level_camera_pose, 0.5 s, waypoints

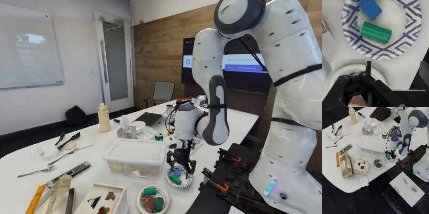R 106 515 498, -2 100 -1, 85 1 -53, 74. Camera 621, 1 32 95, 100 -3 0
R526629375498600499585501447074

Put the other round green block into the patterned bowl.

R492628367498600500599502513076
